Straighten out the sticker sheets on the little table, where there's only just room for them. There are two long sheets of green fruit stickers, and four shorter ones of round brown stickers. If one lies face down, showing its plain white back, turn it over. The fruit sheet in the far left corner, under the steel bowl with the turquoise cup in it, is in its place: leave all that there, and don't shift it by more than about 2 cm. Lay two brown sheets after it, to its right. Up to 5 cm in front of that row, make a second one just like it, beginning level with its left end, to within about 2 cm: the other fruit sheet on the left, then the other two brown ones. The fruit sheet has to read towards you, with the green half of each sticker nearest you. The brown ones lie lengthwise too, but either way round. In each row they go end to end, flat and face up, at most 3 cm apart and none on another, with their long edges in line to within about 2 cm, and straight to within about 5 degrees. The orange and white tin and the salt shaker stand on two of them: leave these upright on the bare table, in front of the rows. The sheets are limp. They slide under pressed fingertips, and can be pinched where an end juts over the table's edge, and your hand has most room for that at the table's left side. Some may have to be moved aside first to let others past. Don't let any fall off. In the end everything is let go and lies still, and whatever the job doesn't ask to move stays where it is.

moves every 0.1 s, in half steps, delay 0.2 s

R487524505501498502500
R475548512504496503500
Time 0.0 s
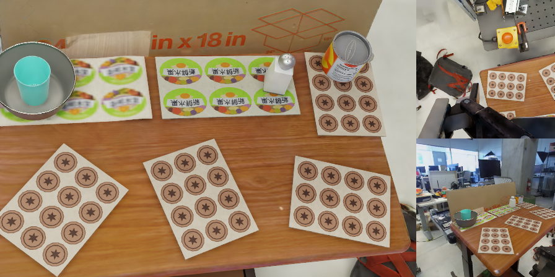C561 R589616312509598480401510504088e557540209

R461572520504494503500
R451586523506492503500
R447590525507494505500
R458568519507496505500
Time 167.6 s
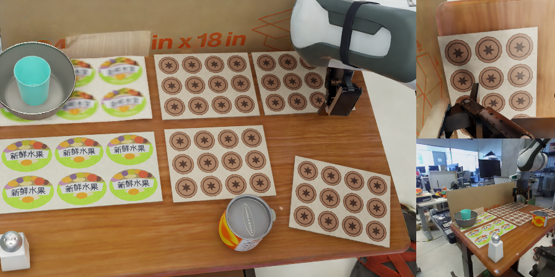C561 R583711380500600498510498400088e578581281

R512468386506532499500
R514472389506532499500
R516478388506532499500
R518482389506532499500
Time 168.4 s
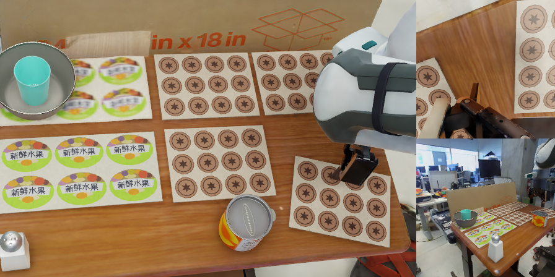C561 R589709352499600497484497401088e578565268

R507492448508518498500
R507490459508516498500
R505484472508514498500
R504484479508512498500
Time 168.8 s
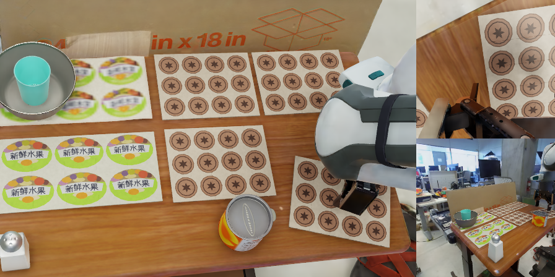C561 R590712343499600497477497403088e578562265

R504486482508512498500
R504490482508512498500
R504492482508512498500
R505494484508510498500
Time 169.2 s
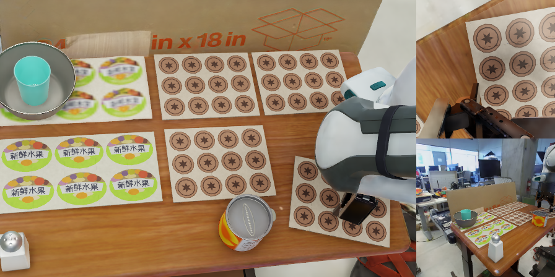C561 R591713340499600497474497403088e578562265

R504492486507510496500
R504488491507508496500
R503486496507508496500
R502484499507506496500
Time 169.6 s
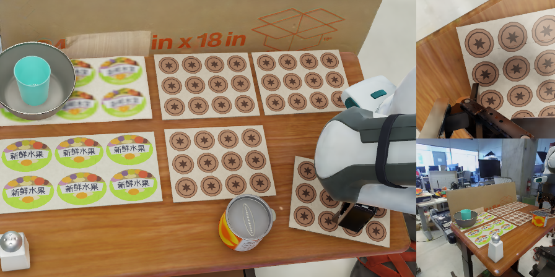C561 R591714338499600497472497404088e579562265

R502484499507506496500
R502484499507506496500
R500484496505506497500
R500484496
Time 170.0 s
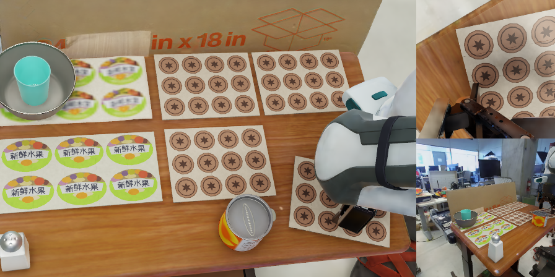C561 R591714338500600498471498404088e578562265

R500488496
R499494498
R499498498
hold
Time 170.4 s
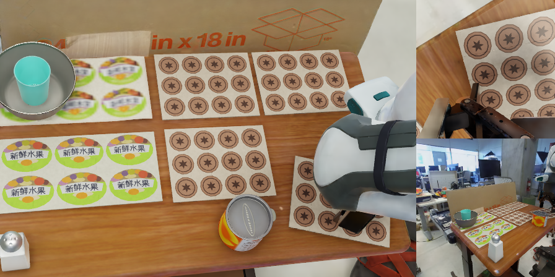C561 R591712338501600500469501405088e577560263

R500504500
R499504503
R499504503
R499504503
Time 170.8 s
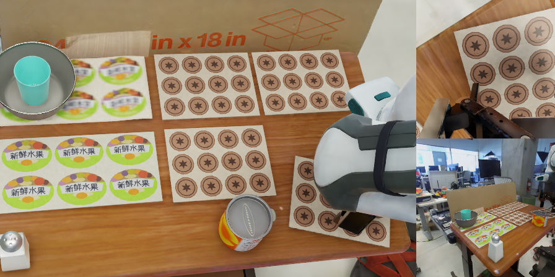C561 R591712337501600500469501405088e577560263

R499504503
R499504503
R499504503
R499504503
R502522508501484502500
R504540511501470502500
R505546513501466502500
R507544512501468502500
R510536513501474502500
R510528510501480502500
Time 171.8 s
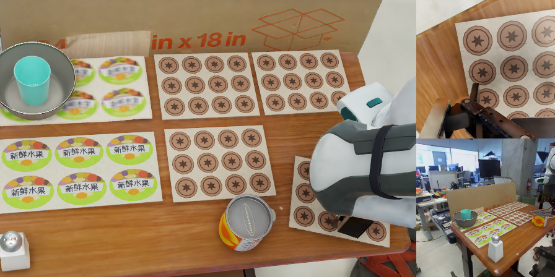C561 R590716337500600501479501402088e578561265

R506526506498484501500
R503530501497488502500
R499532503497490502500
R498532505495490503500
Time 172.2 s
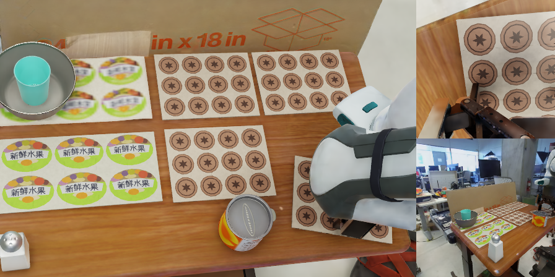C561 R591717338500600501487501401088e579563266

R499534510495488503500
R497536515495486503500
R496536521495482503500
R495538524495478503500
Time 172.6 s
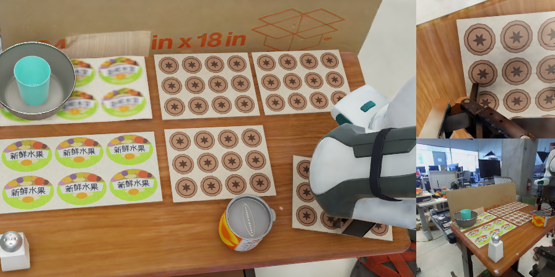C561 R591717339500600501490501400088e579563266

R493538529495476503500
R494538531495476503500
R493538533495478503500
R492538534495478503500
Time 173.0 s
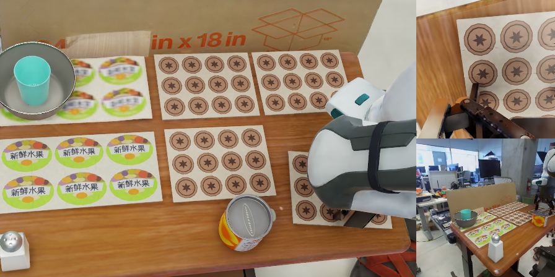C561 R590717342500600501499501400088e579565267

R490536535495480503500
R488536536495480503500
R488536536495482503500
R488536536495482503500
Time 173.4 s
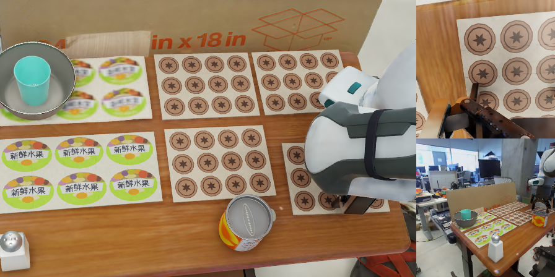C561 R589717347500600501508501400088e580567269

R489534534495484503500
R491532528495486503500
R493532524494490501500
R494532522494490501500
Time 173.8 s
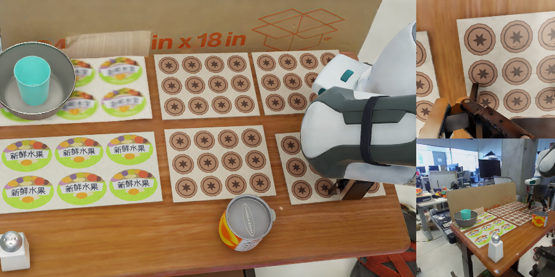C561 R587717352500600501515501401088e580569271

R495530519496492500500
R496530514496492500500
R497530506494494501500
R502526499496498500500
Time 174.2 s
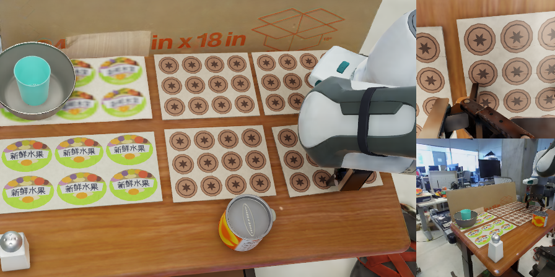C561 R586717355499600501517501402088e580570272

R503524494497500499500
R503524494
R503524494
R503524494
R503524494
R503524494
R503524494
R503524494
R503524494
R503524494
R503524494
R503524494
R503524494
R503524494
R501524490495502498500
R501524486492502498500
R496522481490506499500
R493522479491510500500
R489520476491510500500
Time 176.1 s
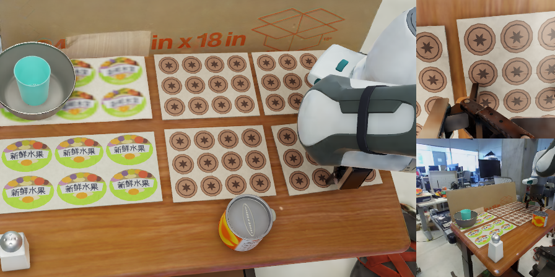C561 R586717356499600501517501401088e580570272

R488520475493512499500
R488520475493508499500
R488520475493506499500
R491520475493504499500
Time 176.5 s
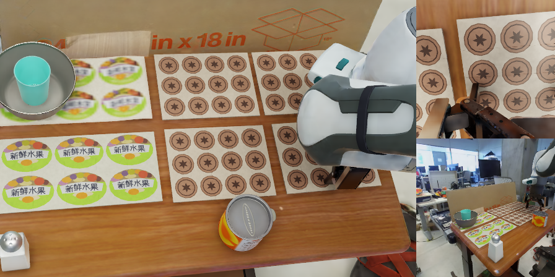C561 R586717356499600501513501401088e580570272

R493520474493502499500
R493520474493502499500
R493520474493502499500
R493520474493502499500
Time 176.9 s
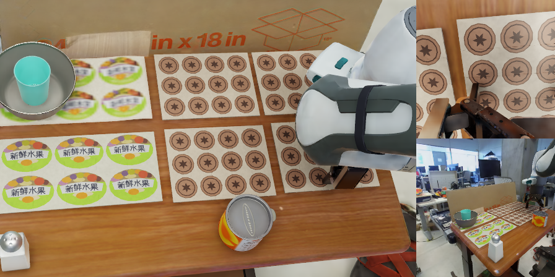C561 R585717356499600501512501401088e580570272

R493520474493502499500
R493520474493502499500
R493520474493502499500
R493520474493502499500
R493520474493502499500
R493520474493502499500
R493496474493502499500
R493472474493502499500
R489430472493502499500
R485390474494502501500
R479356471
R472340463
R467340454
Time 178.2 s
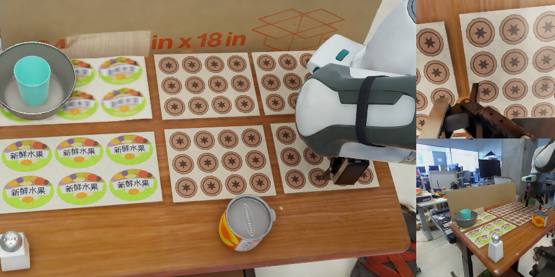C561 R583711356499600500510501401088e578566269

R462344448
R461352446
R463356445496498497500
R469376449
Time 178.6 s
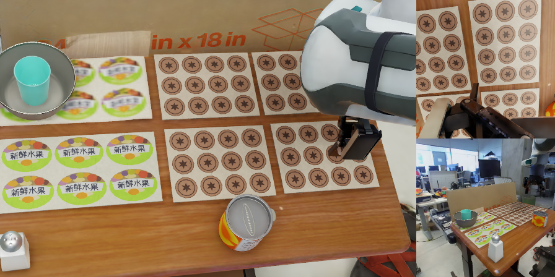C561 R577688354498600501510501400088e572555258

R478394453
R491432459
R499462466
R505486472
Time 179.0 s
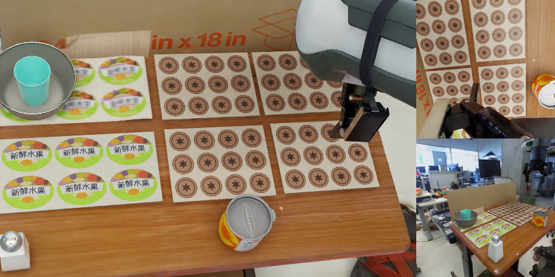C561 R571670351499600501510501401088e564547247

R505496476
R507496480
R506492483
R506492485
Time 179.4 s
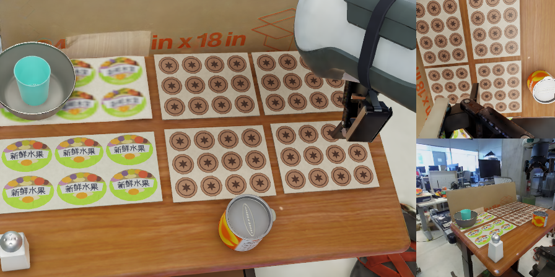C561 R570668349499600501510501401088e563546244

R504492491
R501494493
R498496497
hold
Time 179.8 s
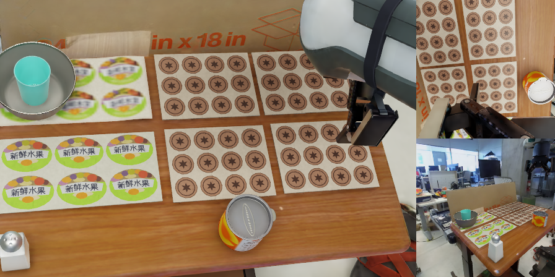C561 R571668348499600499511499401088e563545243

hold
hold
hold
hold
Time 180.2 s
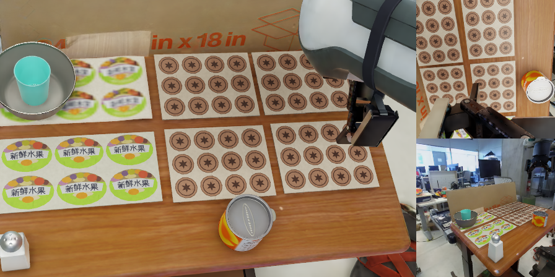C561 R571667347499600499511499401088e562545242

hold
hold
hold
hold
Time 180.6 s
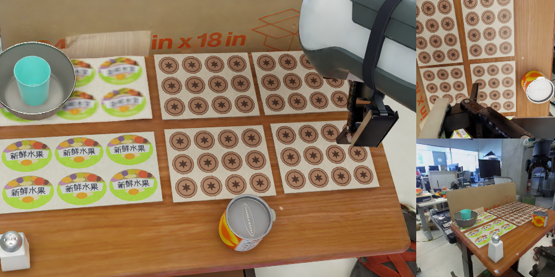C561 R571667347499600499511499401088e562545242

hold
hold
hold
hold
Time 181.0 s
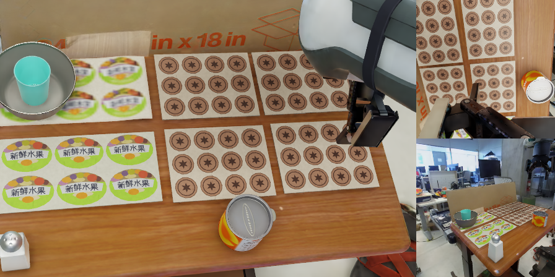C561 R571667347499600499511499401088e562545242

hold
hold
hold
hold
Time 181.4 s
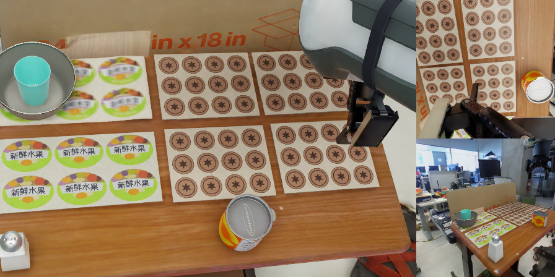C561 R571667347499600499511499401088e562545242

done
